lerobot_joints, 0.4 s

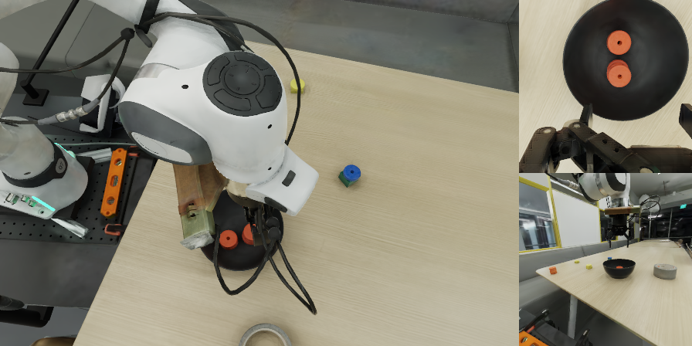R joints 1 -4 -14 -127 2 125 -32, 506 -114 144, 0 3 -100, -30 95 3, 83. Camera 536 -342 731, -4 46 -89, 100 9 0
{"j1.pos": 1.1, "j2.pos": -3.7, "j3.pos": -14.4, "j4.pos": -127.5, "j5.pos": 1.6, "j6.pos": 124.9, "j7.pos": -32.2, "grip.pos": 99}

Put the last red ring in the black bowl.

{"j1.pos": 1.1, "j2.pos": -5.1, "j3.pos": -14.1, "j4.pos": -127.6, "j5.pos": -0.9, "j6.pos": 123.9, "j7.pos": -30.5, "grip.pos": 100}
